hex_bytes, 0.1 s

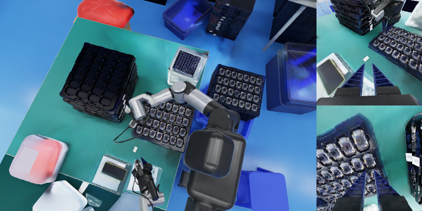R -123 1314 307, 0 100 0, -79 0 61, 26. L -135 1245 16, -31 57 76, 93 1 38, 26. Camera 1381, -1 96 28, 100 1 0

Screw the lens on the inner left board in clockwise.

81D805852800800800BF7800800800800800800C0C
